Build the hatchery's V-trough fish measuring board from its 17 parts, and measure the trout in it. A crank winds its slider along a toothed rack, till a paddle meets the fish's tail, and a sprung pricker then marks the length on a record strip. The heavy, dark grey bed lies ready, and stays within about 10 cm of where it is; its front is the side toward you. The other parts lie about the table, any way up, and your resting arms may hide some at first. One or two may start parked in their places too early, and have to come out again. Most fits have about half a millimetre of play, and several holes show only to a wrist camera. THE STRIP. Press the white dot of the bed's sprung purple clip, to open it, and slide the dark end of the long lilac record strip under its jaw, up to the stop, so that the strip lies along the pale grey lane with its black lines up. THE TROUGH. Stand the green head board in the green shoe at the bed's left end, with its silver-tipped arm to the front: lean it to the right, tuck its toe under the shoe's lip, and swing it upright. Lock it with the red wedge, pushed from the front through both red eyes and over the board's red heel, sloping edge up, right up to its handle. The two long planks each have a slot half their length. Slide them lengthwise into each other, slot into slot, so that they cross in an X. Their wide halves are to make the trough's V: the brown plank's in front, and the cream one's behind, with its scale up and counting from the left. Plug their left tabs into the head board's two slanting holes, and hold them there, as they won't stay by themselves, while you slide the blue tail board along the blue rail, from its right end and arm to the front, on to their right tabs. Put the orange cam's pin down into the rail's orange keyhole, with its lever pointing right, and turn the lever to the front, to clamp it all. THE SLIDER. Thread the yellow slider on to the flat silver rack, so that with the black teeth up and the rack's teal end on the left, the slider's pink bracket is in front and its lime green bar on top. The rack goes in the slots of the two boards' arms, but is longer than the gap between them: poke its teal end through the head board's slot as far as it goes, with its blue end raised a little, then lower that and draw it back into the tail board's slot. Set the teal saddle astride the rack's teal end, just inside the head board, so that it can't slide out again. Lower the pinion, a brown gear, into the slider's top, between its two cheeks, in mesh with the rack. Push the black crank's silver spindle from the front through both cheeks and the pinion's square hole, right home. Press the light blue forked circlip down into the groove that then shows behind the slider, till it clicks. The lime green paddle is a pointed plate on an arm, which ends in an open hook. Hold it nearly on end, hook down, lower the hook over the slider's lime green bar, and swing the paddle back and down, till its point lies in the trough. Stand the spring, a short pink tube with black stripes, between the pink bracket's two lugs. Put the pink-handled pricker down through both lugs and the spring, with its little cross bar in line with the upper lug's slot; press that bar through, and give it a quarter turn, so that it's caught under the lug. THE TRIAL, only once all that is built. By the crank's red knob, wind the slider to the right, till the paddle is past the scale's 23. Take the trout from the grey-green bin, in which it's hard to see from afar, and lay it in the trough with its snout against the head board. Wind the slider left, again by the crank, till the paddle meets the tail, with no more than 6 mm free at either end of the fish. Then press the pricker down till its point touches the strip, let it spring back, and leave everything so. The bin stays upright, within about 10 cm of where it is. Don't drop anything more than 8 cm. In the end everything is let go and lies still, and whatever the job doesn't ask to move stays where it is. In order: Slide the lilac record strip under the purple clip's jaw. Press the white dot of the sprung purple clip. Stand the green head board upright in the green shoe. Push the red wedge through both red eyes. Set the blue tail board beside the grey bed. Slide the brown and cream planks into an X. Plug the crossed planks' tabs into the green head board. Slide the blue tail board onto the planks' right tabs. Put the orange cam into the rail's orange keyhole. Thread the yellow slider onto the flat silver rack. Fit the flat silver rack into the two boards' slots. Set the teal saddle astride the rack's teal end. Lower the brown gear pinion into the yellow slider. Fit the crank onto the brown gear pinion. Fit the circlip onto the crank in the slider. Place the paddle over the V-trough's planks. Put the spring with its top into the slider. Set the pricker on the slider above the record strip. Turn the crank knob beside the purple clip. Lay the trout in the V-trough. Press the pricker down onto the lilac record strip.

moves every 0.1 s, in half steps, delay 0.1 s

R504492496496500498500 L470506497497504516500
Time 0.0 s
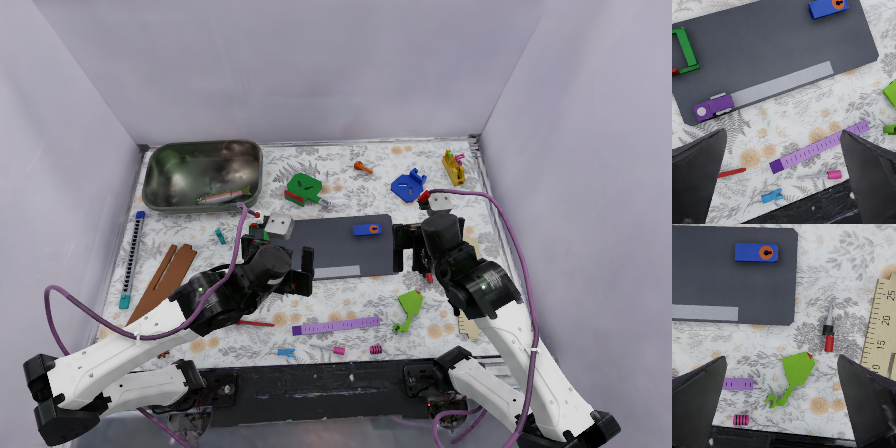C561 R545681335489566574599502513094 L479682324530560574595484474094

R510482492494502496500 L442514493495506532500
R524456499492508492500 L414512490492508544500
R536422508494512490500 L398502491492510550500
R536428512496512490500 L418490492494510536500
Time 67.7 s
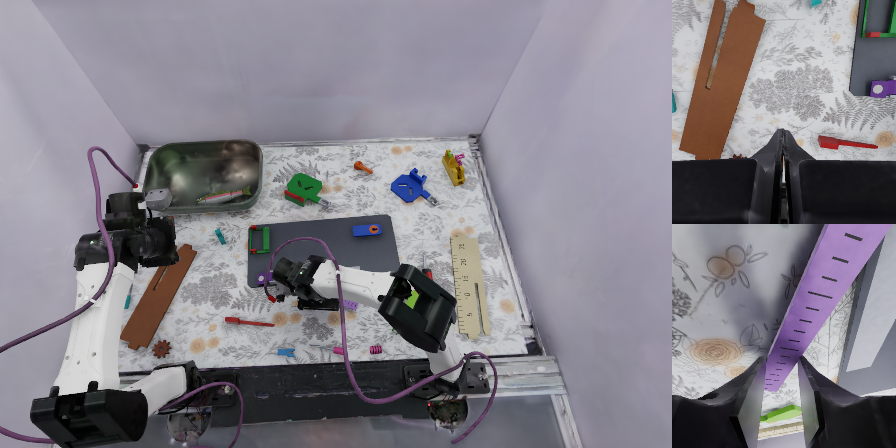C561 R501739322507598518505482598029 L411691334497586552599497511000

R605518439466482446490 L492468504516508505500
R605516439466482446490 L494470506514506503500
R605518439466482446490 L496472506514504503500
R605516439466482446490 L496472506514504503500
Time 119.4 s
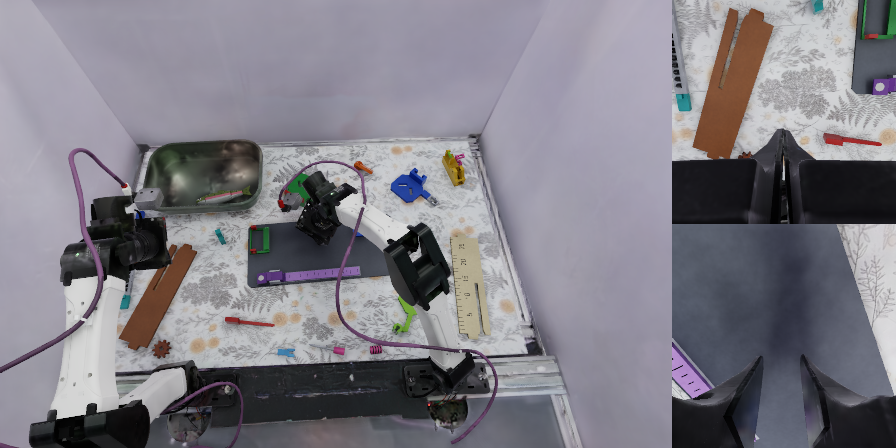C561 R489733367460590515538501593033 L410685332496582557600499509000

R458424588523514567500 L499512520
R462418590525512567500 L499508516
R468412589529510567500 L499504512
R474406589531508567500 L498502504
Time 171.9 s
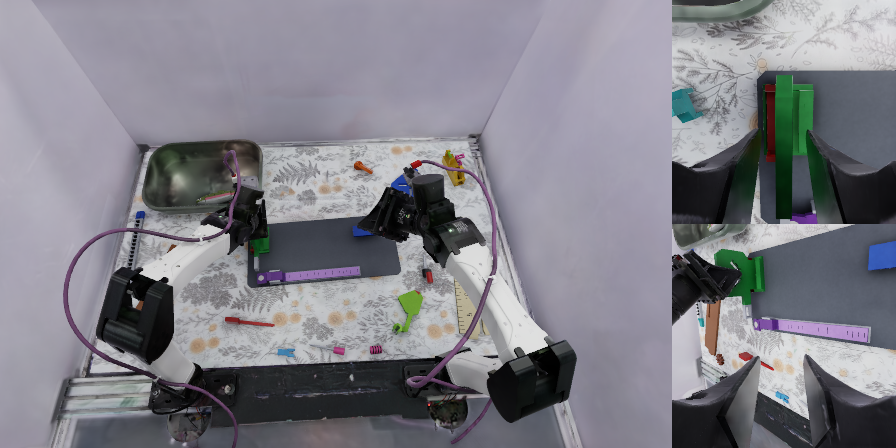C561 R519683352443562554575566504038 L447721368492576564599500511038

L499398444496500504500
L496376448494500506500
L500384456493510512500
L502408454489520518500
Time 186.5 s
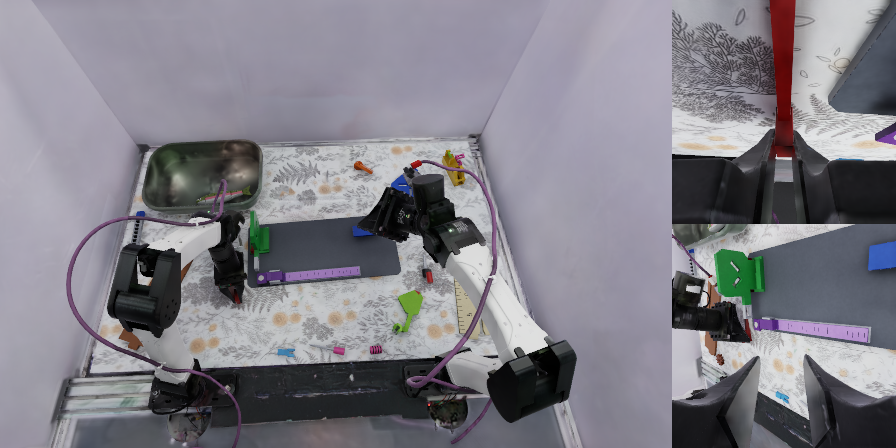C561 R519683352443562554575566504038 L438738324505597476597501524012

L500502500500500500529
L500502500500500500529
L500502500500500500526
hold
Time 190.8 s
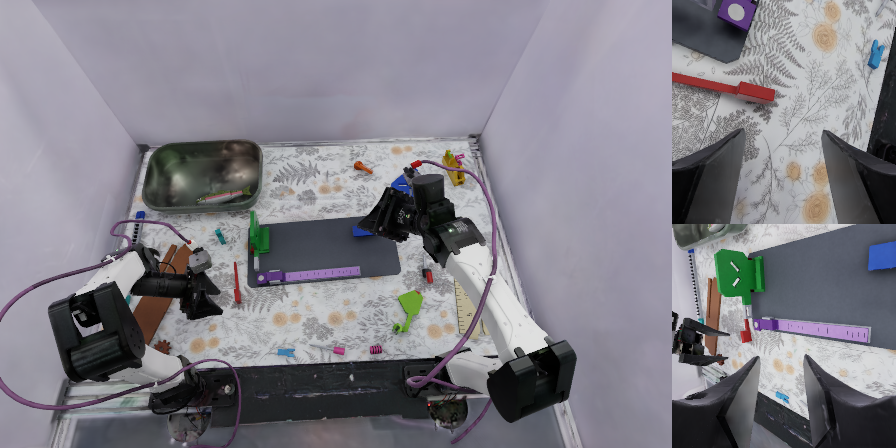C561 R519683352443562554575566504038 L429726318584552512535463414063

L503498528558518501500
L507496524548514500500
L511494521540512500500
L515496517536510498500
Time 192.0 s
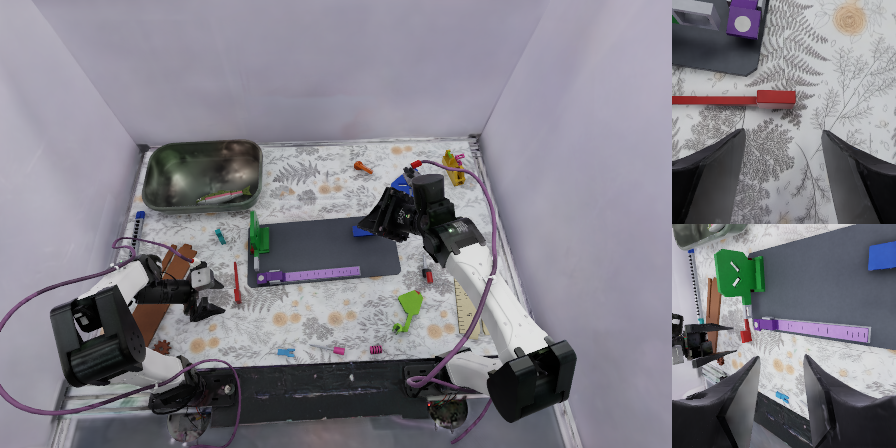C561 R519683352443562554575566504038 L430730321585550518524493403063

L508488504508502496500
L504496502
L502500500
hold
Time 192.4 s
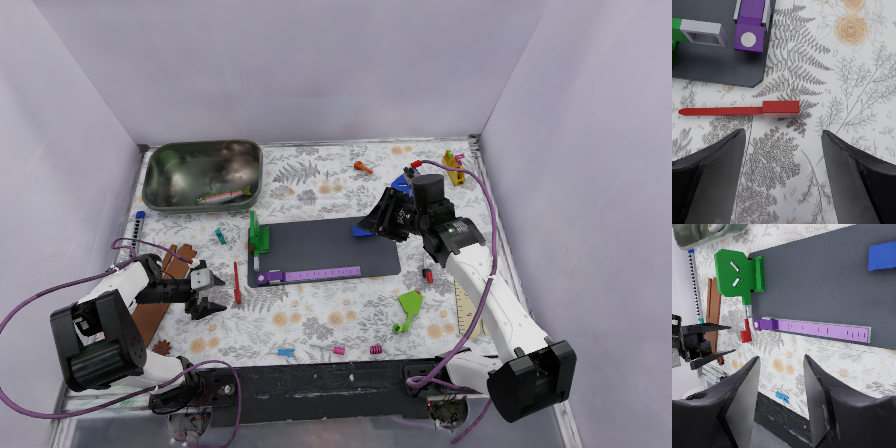C561 R519683352443562554575566504038 L431728322586548520523498403063

hold
hold
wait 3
L506508508500496502500
L509514520502494504500
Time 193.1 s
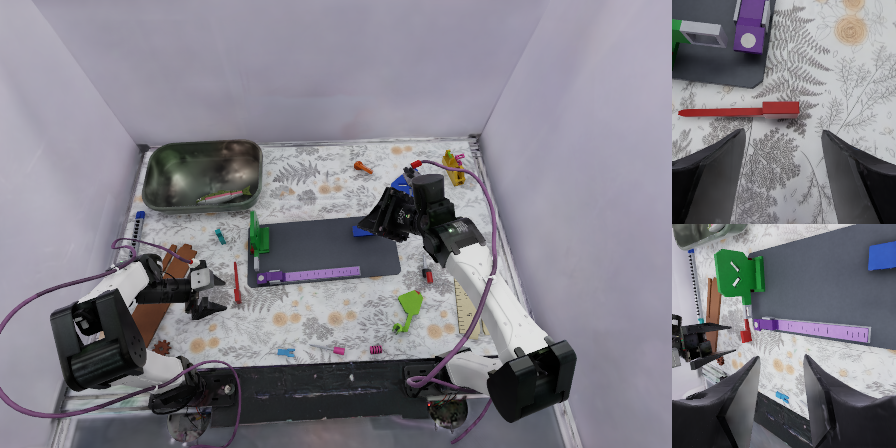C561 R519683352443562554575566504038 L431728322586548519523498403063

L507514520502494504500
L511512521504492504500
L511508519504492502500
L517510513504494502500
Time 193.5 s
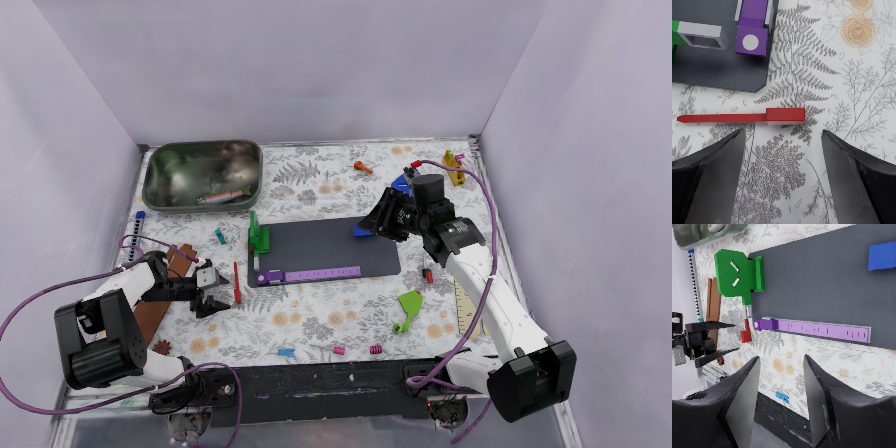C561 R519683352443562554575566504038 L433731323585549519523498403063

L515506513
L513504513504496500500
L514502511
L514502509
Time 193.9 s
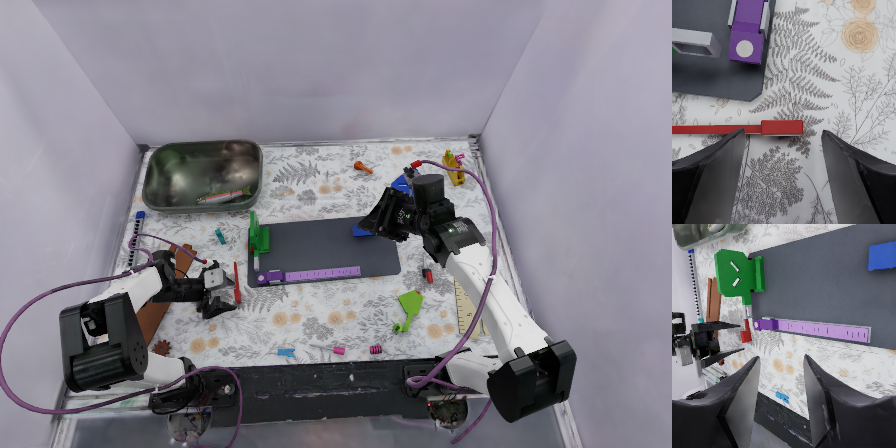C561 R519683352443562554575566504038 L436733323585550519523498403063

L512502507504498498500
L508498508
L502494510
L502494508
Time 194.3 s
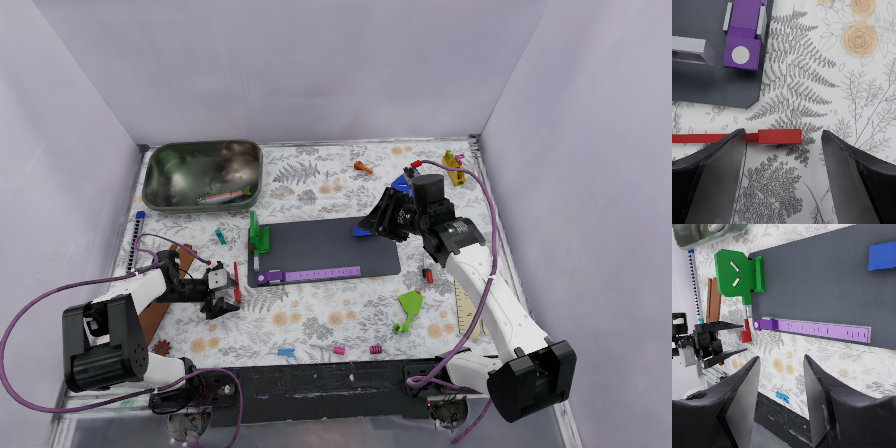C561 R519683352443562554575566504038 L438734323585550518522498403063

L500494508
L500494506
L500494506
L500496504
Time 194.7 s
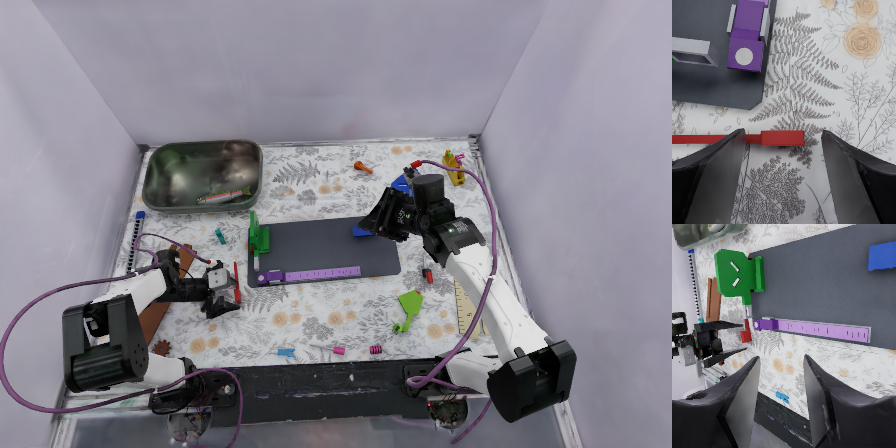C561 R519683352443562554575566504038 L438733324585549519523499403063

hold
hold
hold
L500500498498500502460
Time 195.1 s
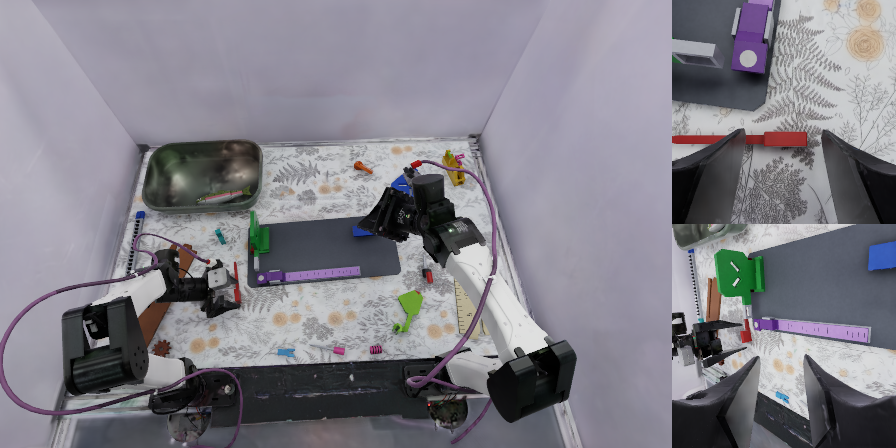C561 R519683352443562554575566504038 L438733324585549521524500403063

L500500498498500502460
L500500498500500502460
L500502498500500502467
L498502498500500502467
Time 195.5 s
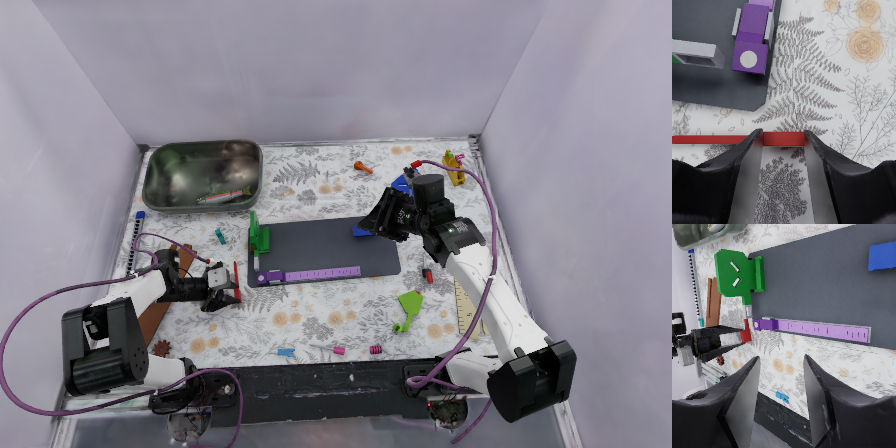C561 R519683352443562554575566504038 L438733324585549521524499403034

L498502500500500502467
L500488494496500500490
L501476488492500500490
L500456494496500500490
L498442504500500502490
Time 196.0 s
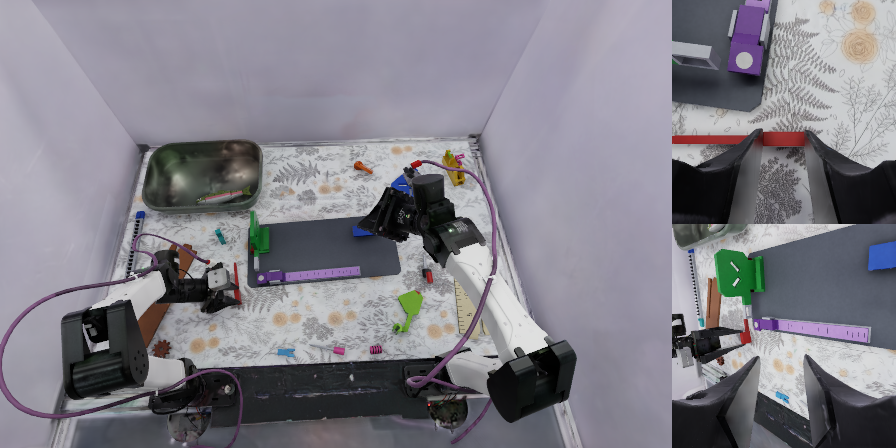C561 R519683352443562554575566504038 L438732323585549520524498403034

L495452512
L496468508
L498488500
L498494500
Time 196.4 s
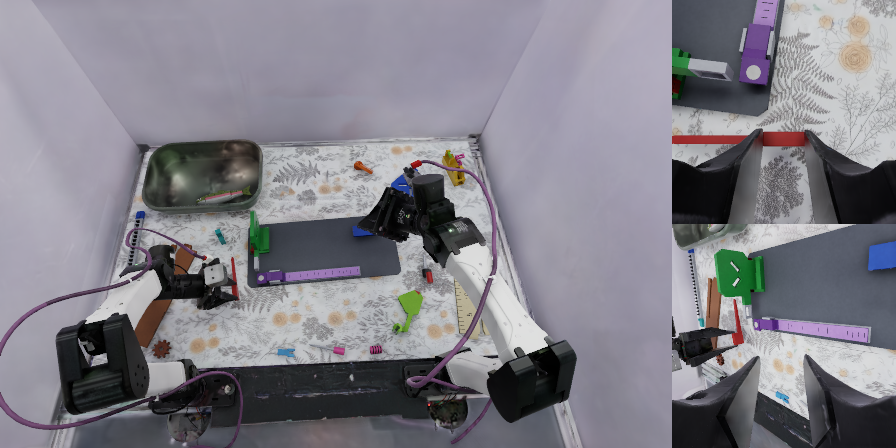C561 R519683352443562554575566504038 L438726324585549521524500403034

L498494504
L496494504
L496496506
L496498504
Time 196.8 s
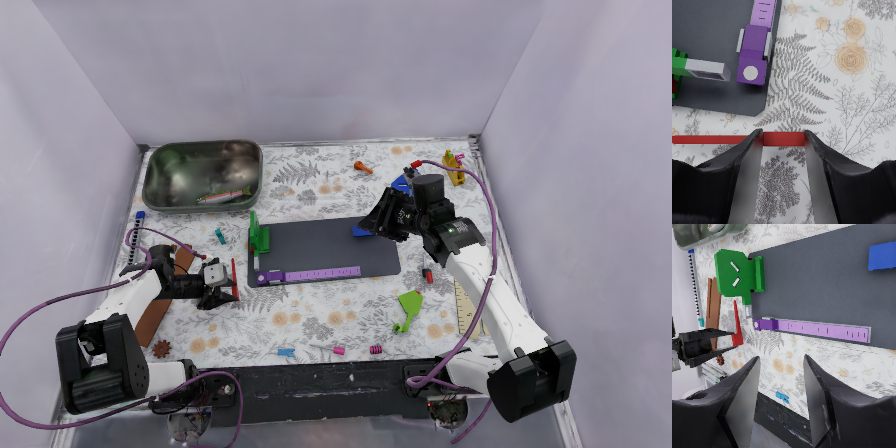C561 R519683352443562554575566504038 L438725323585549521524499403034

hold
L498504500
L498504500
L498504502
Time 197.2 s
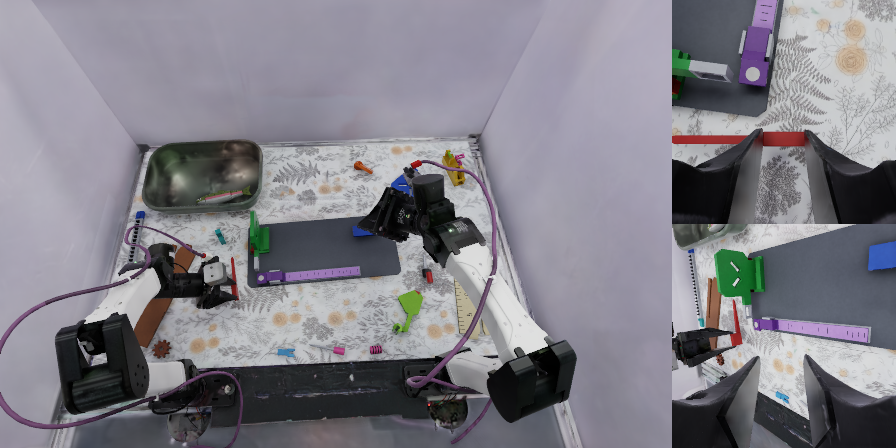C561 R519683352443562554575566504038 L438724324585549520524499403034

hold
hold
hold
hold
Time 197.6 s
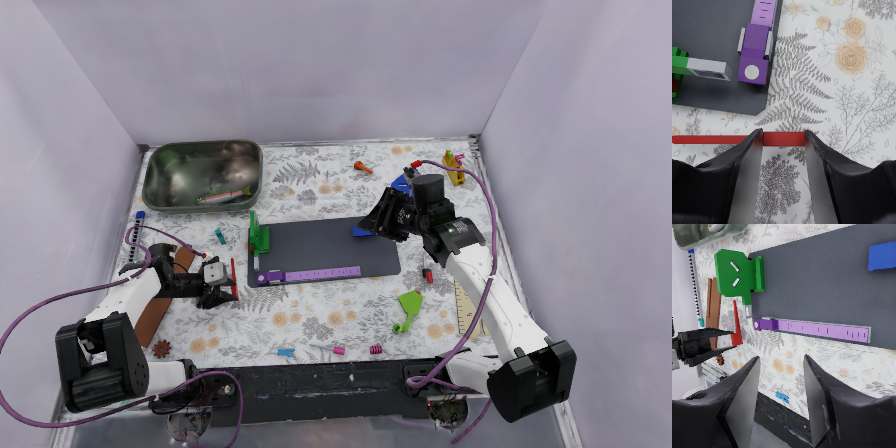C561 R519683352443562554575566504038 L438725324585549520524498403034

hold
L500492510502512498490
L499484518502522496490
L513492531502522496490
L527504529502518494490
L532508511500512494490
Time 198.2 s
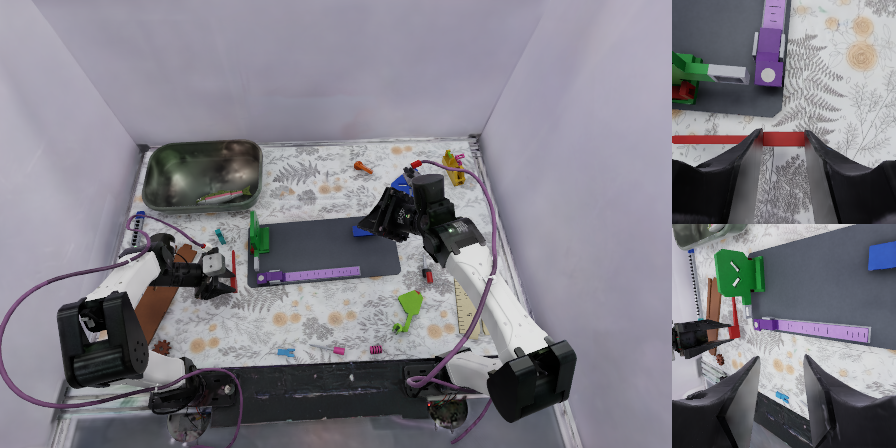C561 R519683352443562554575566504038 L438724329586549514518498402034

L534508502502506496490
L532502497504502496490
L534502492504500496490
L531502485504498494490
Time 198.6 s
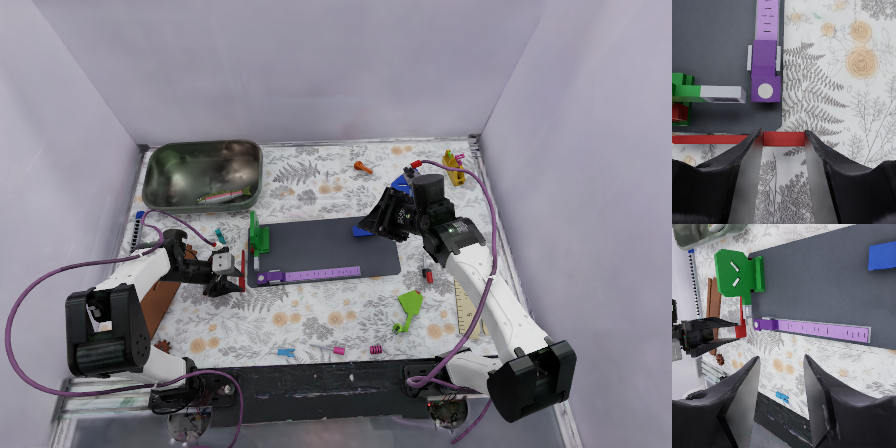C561 R519683352443562554575566504038 L442726330586549509512498401034

L523502487502498494490
L520504491502498494490
L521506489
L523508485500502494490
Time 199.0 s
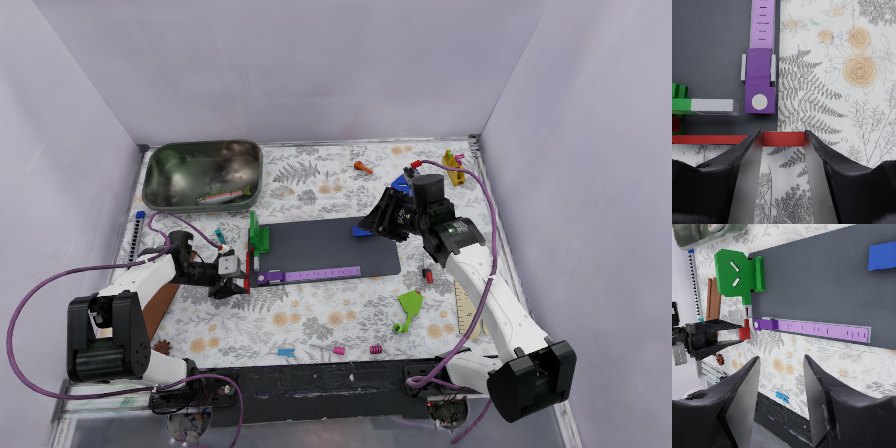C561 R519683352443562554575566504038 L445727329586549510512498401034

L521508485500502494490
L519504489500502494490
L515502487
L511502486500500494490
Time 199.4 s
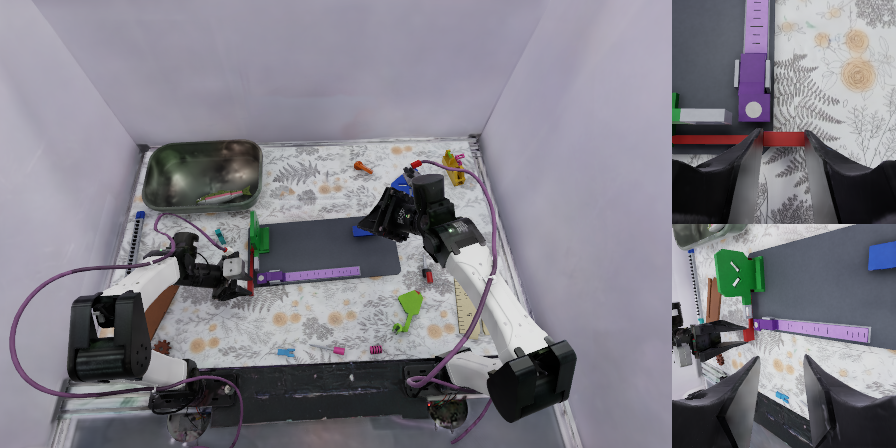C561 R519683352443562554575566504038 L447728328586549509511498401034

L509500486500500494490
L509500486500500494490
L509498488
L509498488
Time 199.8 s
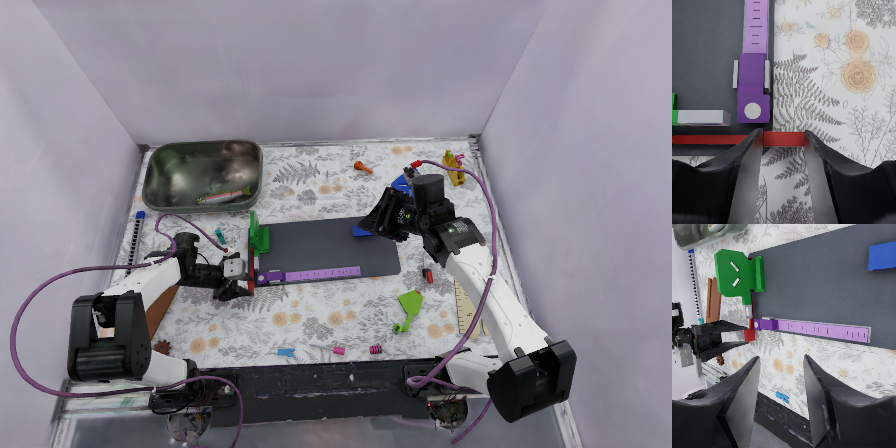C561 R519683352443562554575566504038 L447729328586549509511498401034

L508496490
L508492494
L506492498
L504494500
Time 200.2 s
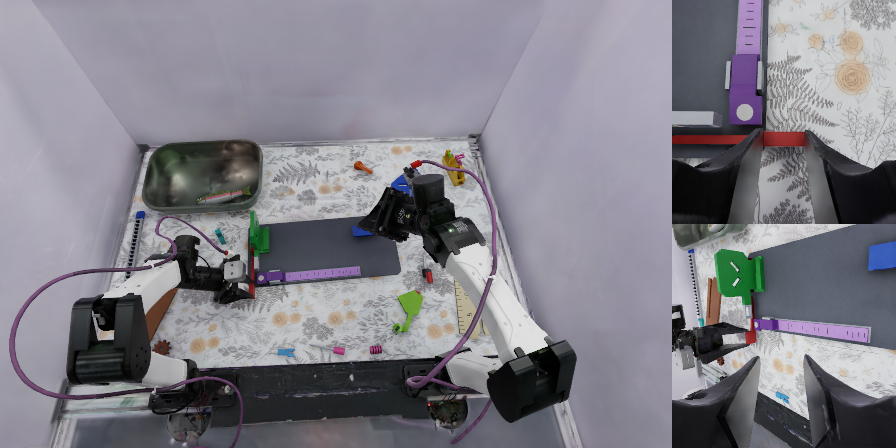C561 R519683352443562554575566504038 L448729326587548509511498401034

hold
hold
hold
hold
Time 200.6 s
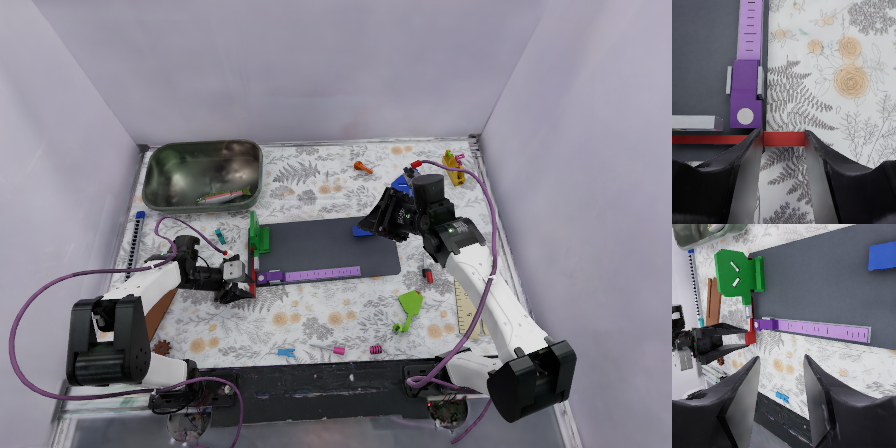C561 R519683352443562554575566504038 L448728326588547509511498401034

hold
L496502506
L493502512
L493502516
L493500520
L495498524
L495496528
L495496526
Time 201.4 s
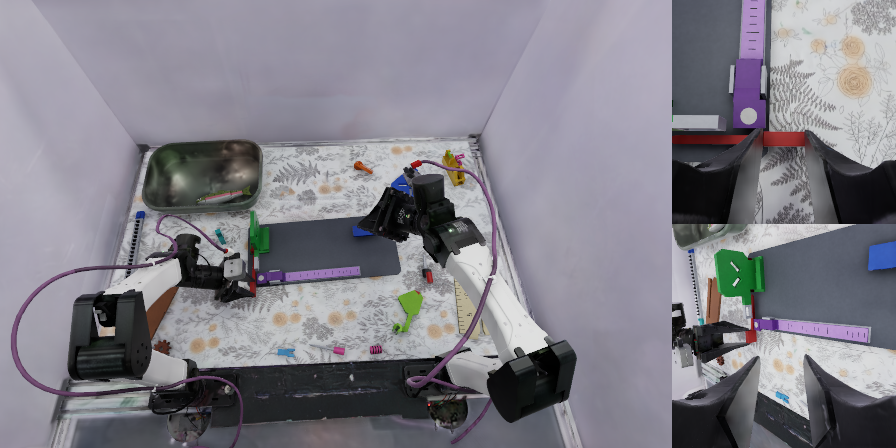C561 R519683352443562554575566504038 L448729328588547508511497401034

L493496526
L495496520
L495498516
L495498514
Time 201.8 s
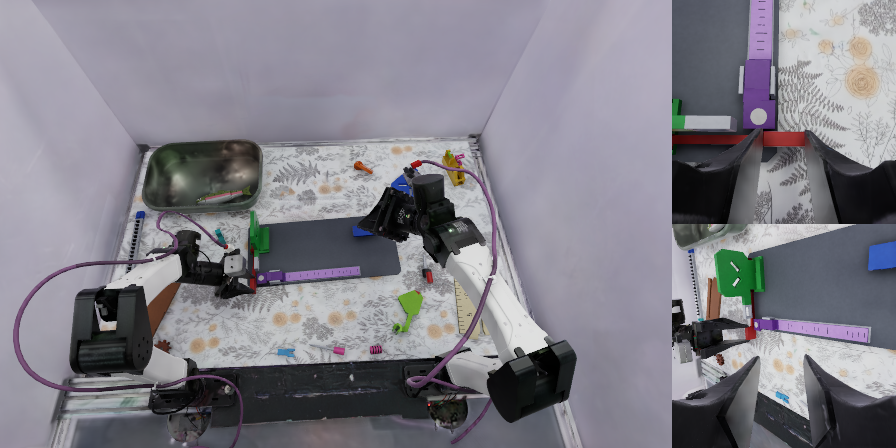C561 R519683352443562554575566504038 L448729330588547508511497401034

L495498514
L495498514
L495498512
L495498512
L496498510506500500490
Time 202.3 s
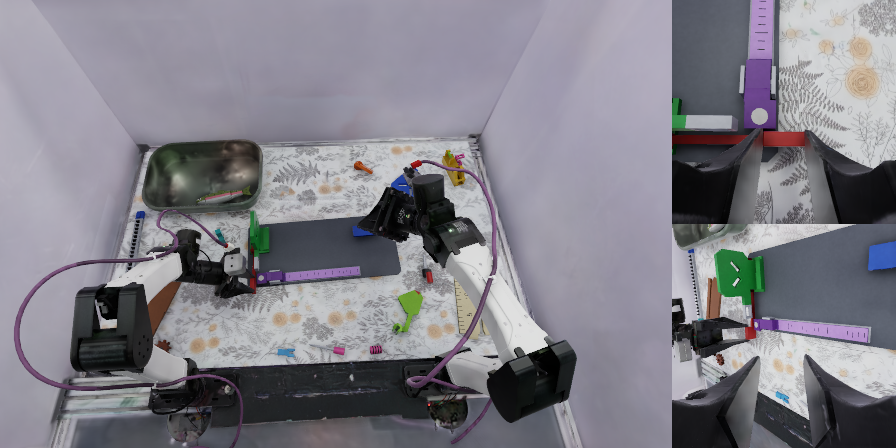C561 R519683352443562554575566504038 L448729330588547507511495401034

L496498510506500500490
L496500508
L498500506
hold
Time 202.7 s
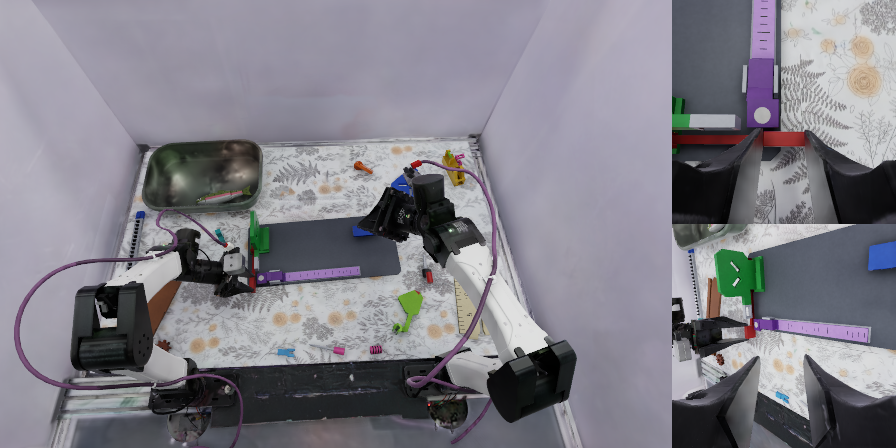C561 R519683352443562554575566504038 L448729331588547508510497401034

hold
hold
hold
L500500496
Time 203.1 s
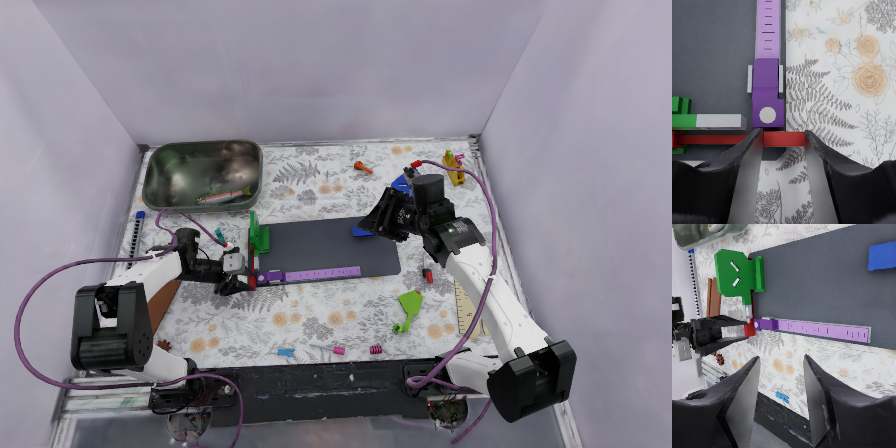C561 R519683352443562554575566504038 L447729331588547509510499401034

L500500496
L500500496
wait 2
L500502508
L499502516
L497504530
L496504540
L496502546
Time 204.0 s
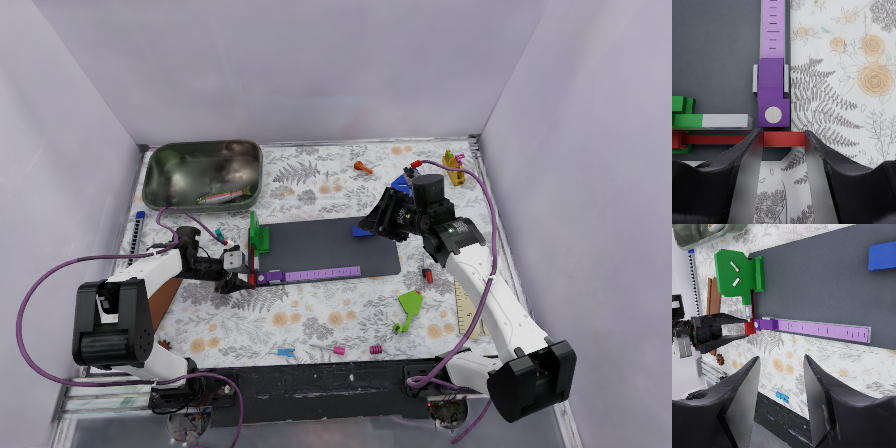C561 R519683352443562554575566504038 L447729334588547508510498401034

L496502546
L496502546
L496502544
L496502540
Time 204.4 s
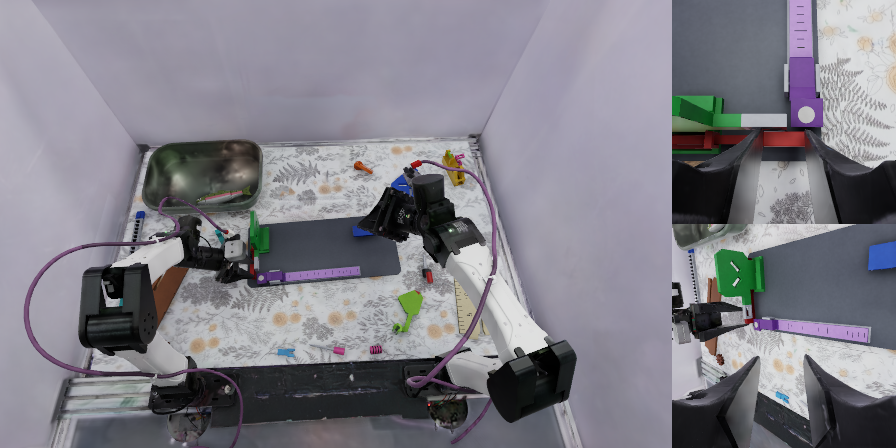C561 R519683352443562554575566504038 L447729341588547509511499401034

L496502534
L497500528
L497502524
L497502522
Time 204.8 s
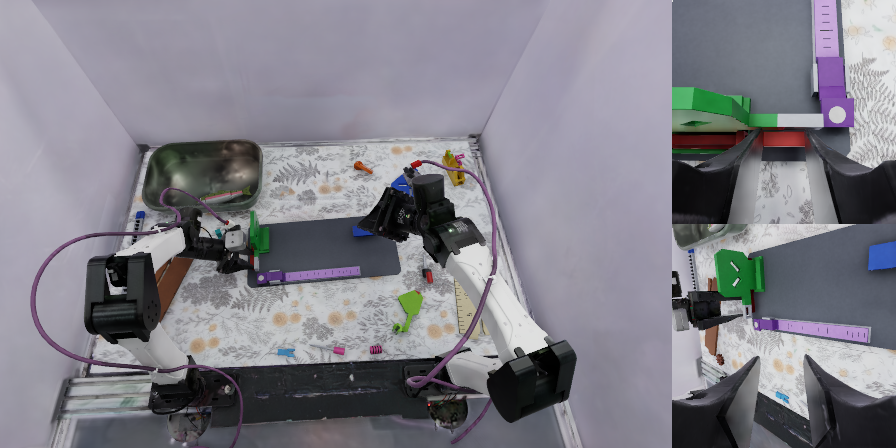C561 R519683352443562554575566504038 L446730348588547510511500401034

L497502518
L497502514
L497502512
L497502514
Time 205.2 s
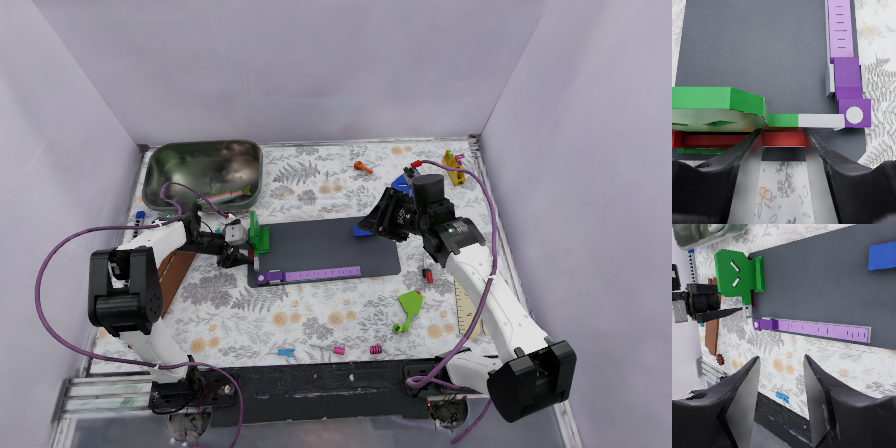C561 R519683352443562554575566504038 L446729351588547510511500401034

L497502514
L499504514
L499504512
L497504512
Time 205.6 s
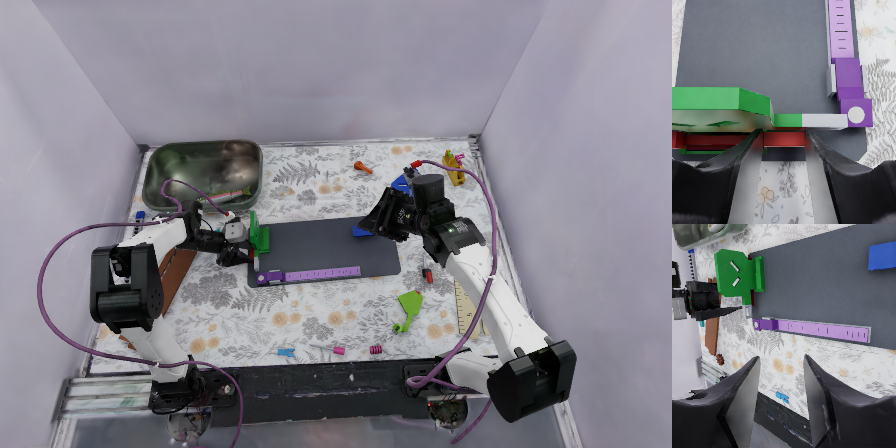C561 R519683352443562554575566504038 L445729351588547508510498401034

L499504512
L499504512
L497504512
L497504512
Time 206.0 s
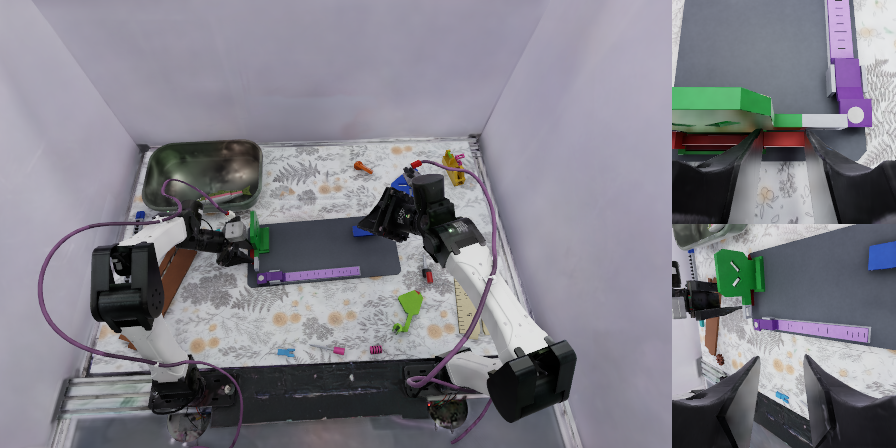C561 R519683352443562554575566504038 L445729352588547507510497401034

L499504512
L497504512
L497504512
L499504512
L497504512
L497504512
L497504512
L500502506
L500502500500500500490
L500502500500500500529
L500502500500500500529
